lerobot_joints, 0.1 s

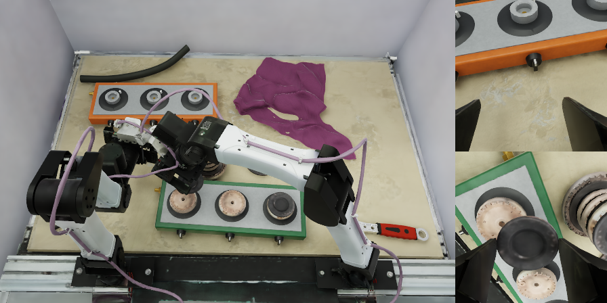R joints 64 122 112 -55 -1 0, 216 127 127, 16 37 -91, 90 -44 -2, 69. L joints -2 96 14 71 6 5, 369 278 67, 97 -14 -22, -15 -99 -7, 88. Camera -175 32 962, 49 -1 -87, 1 -100 1
{"right_j1.pos": 63.7, "right_j2.pos": 122.5, "right_j3.pos": 111.6, "right_j4.pos": -54.9, "right_j5.pos": -0.7, "right_j6.pos": -0.4, "right_grip.pos": 78, "left_j1.pos": -1.7, "left_j2.pos": 96.2, "left_j3.pos": 13.5, "left_j4.pos": 70.6, "left_j5.pos": 6.1, "left_j6.pos": 5.2, "left_grip.pos": 100}

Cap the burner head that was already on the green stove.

{"right_j1.pos": 65.9, "right_j2.pos": 121.3, "right_j3.pos": 110.0, "right_j4.pos": -48.5, "right_j5.pos": -0.5, "right_j6.pos": -1.6, "right_grip.pos": 64, "left_j1.pos": -1.7, "left_j2.pos": 96.2, "left_j3.pos": 13.5, "left_j4.pos": 70.6, "left_j5.pos": 6.1, "left_j6.pos": 5.2, "left_grip.pos": 100}
